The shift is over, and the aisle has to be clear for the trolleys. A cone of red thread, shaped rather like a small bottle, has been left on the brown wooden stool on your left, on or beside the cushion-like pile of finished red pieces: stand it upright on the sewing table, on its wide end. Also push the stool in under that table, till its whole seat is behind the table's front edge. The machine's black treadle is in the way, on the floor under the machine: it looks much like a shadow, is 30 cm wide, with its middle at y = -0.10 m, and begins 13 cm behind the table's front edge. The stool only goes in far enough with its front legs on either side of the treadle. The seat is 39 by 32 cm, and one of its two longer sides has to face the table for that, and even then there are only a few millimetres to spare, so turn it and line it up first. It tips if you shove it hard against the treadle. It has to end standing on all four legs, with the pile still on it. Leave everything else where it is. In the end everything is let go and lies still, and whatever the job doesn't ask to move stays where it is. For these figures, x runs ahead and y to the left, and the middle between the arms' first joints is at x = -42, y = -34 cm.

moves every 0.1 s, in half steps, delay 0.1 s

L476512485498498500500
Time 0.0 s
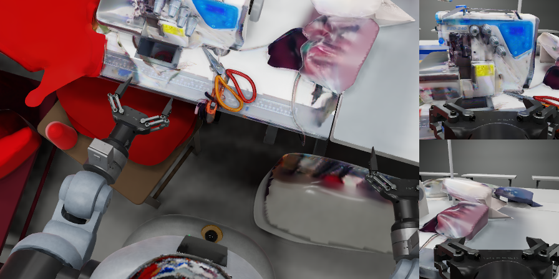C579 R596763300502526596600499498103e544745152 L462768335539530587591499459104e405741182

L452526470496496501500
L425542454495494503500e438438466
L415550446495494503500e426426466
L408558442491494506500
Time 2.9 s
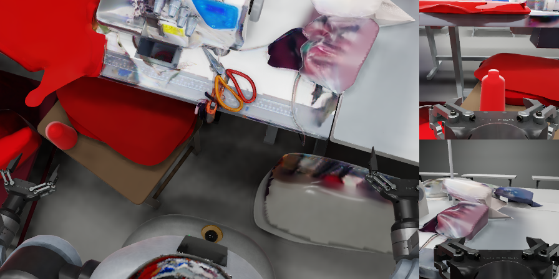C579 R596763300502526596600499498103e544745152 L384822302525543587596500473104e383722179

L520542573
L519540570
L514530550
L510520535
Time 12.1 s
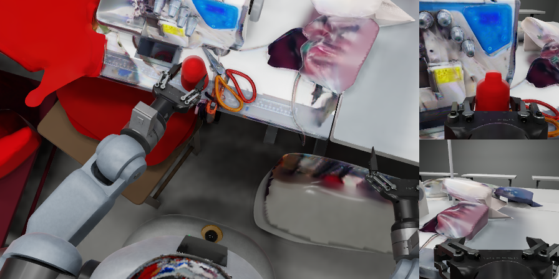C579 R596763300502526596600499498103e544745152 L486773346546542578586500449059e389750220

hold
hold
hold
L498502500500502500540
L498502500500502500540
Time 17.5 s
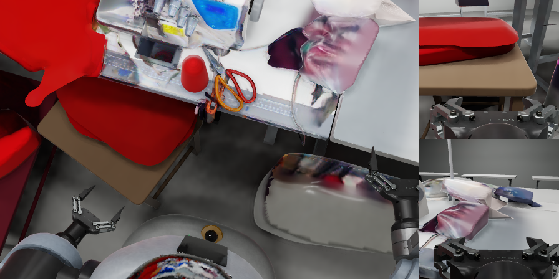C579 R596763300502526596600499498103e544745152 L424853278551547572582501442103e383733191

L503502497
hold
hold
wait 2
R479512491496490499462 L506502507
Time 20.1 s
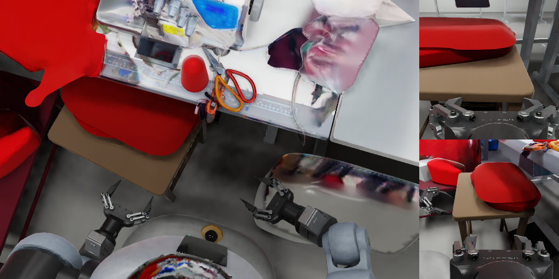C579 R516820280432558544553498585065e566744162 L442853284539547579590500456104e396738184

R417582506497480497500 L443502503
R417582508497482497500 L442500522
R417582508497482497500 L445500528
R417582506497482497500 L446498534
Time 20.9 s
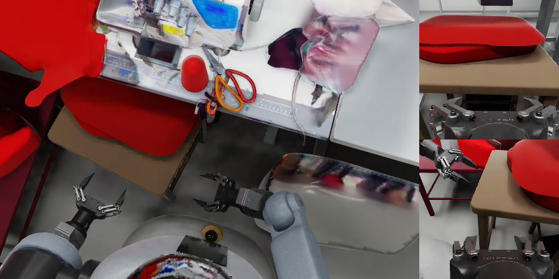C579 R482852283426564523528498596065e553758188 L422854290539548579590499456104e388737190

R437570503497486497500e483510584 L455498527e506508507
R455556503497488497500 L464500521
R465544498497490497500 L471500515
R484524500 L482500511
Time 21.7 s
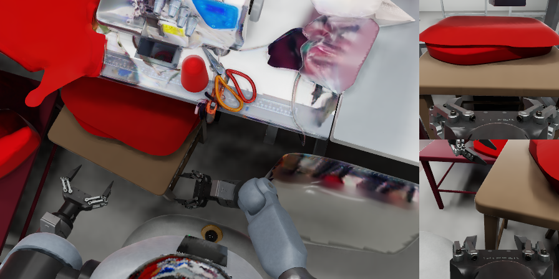C579 R468866283426566513517500598065e547761206 L414853296538547579590500456104e387738193

L497498503
L496498501
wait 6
R486510501 L499500504
R472518503 L500500508
R451528503 L501500512
R448534504e473498550 L500498516
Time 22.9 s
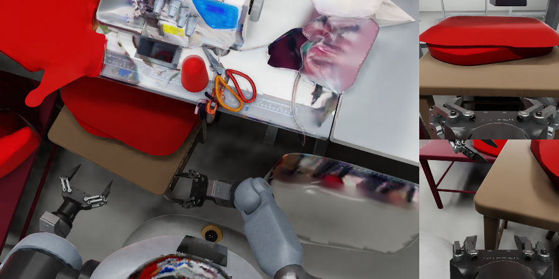C579 R465868284426566513517499598065e544761208 L413853296538548579590500456104e387738193

R450536504e474496554 L500498516e515510501
R459536502 L502500516502502500500e516512500
R469528499 L503500514
R479522497 L501500512
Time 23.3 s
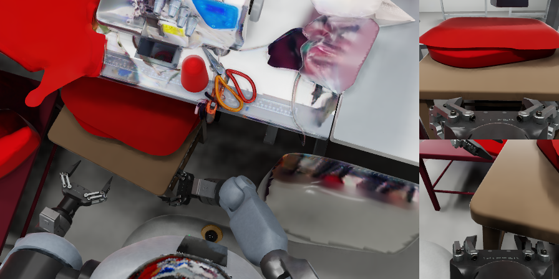C579 R454875286426566513517499599065e539761218 L413853299539547579590500456104e389739193

R489516498 L502500510
R492512500 L502500508
R494506499 L501500506
R498502499 Le510504498
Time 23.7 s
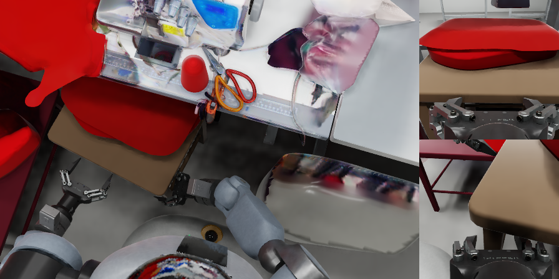C579 R453877286426566513518500598065e539759224 L413853300539547579590500456104e389740194

Le510504498
hold
hold
hold
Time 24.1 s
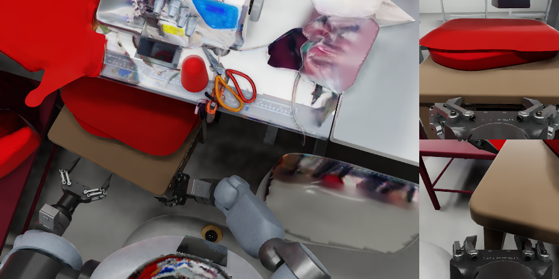C579 R453877286426566513517500599065e539759225 L413853301539547579590500456104e390740194

hold
hold
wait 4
R500500498500500500460
R500500498500500500460
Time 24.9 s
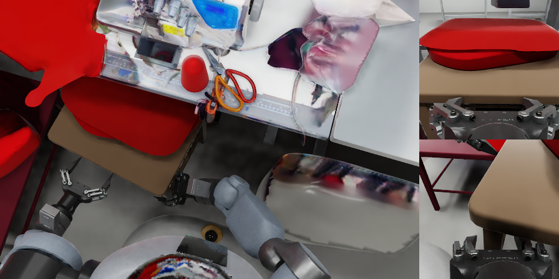C579 R452877286426566513517500598061e539759225 L413853301539547579590500456104e390741194

R500502500500500500460
R502502500500500500463
R513502503500502500468 L510500498
R523502503500504500468 L519500495500498500500
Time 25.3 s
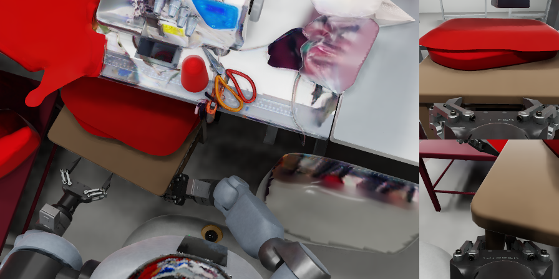C579 R452877285426566513517500599033e539759225 L414853301539547579590500456104e391741193

R544502504500506500468 L535498490500494500500
R556502503500506498490 L548498486500492500500e536502469
R562502501500506498490 L556496484500492498500e538502468
R562504500500506498490 L551494488501492498500
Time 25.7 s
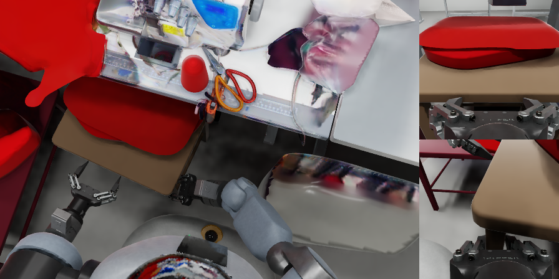C579 R459877286426565515520500598032e544759222 L420854298535548580592500460104e395741189

R564504499500506498490e547496489 L549492490502492500500
R565506499500506498490e547494491 L553494489502492500500
R565508497501506498490 L555492489501492498500
R559508496 L550492492501494498500e502498493
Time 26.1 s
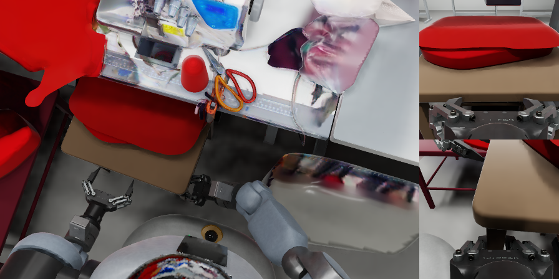C579 R470876286426565519525500597029e552759220 L430854294529548583594500467104e401741185

R544508496 L536492495e486496503
R540508496498502499490 L533492502502500500500
R538508497 L531492507
R541508498499502496490 L531492507e492502508
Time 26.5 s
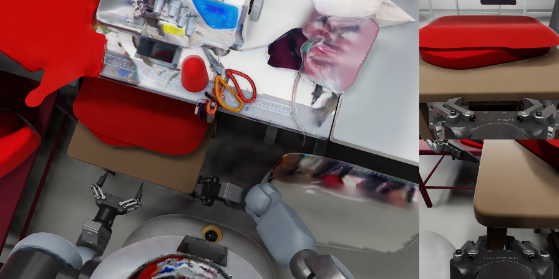C579 R475876287426565520526500596028e555758218 L435854293527548583595501468104e402741184

R533508498 L523490509504498499500e481502515
R529508499 L520490514
R532508503 L521490518
R534508504e517494512 L524490521
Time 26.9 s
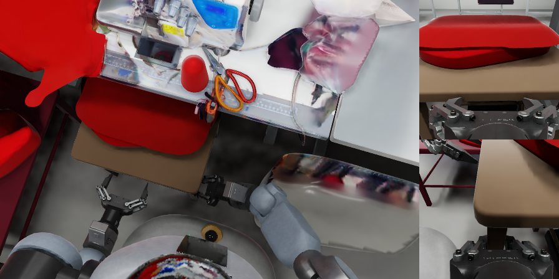C579 R477876287427565521527500596028e556758218 L438855293526549584595501470104e400741185

R534508506e517492512 L524490523503502497500e486506518
R528508504 L517488521e480502519
R521508501 L510488516
R518508498 L508488515
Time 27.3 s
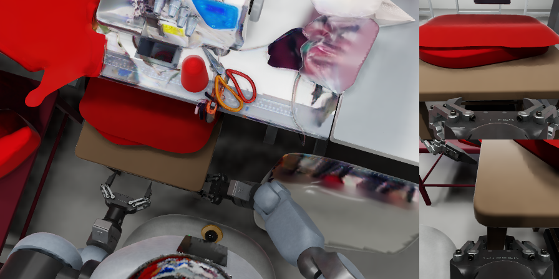C579 R480876288427565521527500596028e558757220 L440855294527549583595500469104e399742187

R518508498 L508488515
R516508498 L506488515
R516508498 L506488515
R516508498 L506488515
R516508498 L506488515
R516508498 L506488515
R516508498 L505488513
R514508497 L505488513
R514508497 L505488513
R512506497 L505488513
R512506497 L503490514
R512508497 L503490514
R512508497 L503490512
R512506497 L503490512
R509506496 L503490512
R509508496 L503490512
R510506498 L503490512
R510506498 L503490512
R509508496 L503490512
R509508496 L503490512
R510504500 L505490511
R509500504 L506490509502498500500
R512500507 L511490512
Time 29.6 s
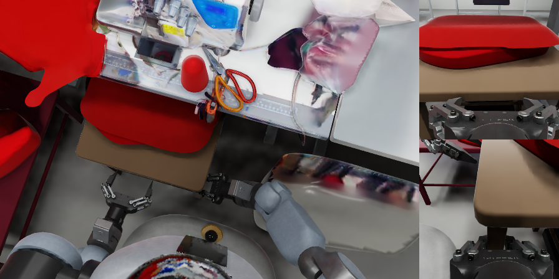C579 R481876288427565521527500596028e558757220 L441855294527548583595500469104e399742187

R513500509 L513490513502496500500
R513500509 L514492515502496500500e495504512
R513498511 L514492517504496499500e492506516
R508500508 L512492514
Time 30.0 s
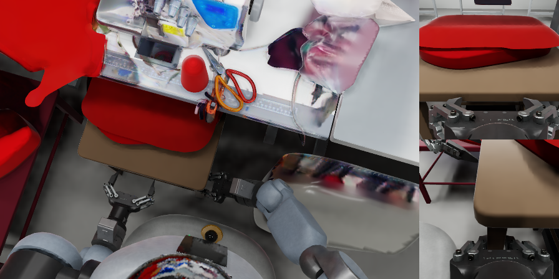C579 R482876289427566520526500596028e559757220 L443855295524549584596500472104e399742188

R506500507 L507492511
R501498504 L504492509
R501498504 L504492509
R501500504 L504492507
R501500504 L504492507
R501498504 L504492507
R501498504 L504494507
L501494506
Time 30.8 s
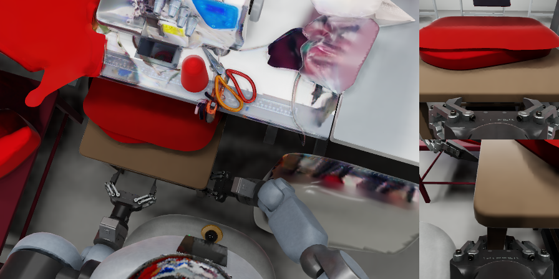C579 R483876290428566520527500596028e559757221 L444854296524548584596500472104e399743189

L501496506
L501496504
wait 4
R500498502 L501498504
R503498503 L501498506
R503498505 L501500506
R503498505 L502500508
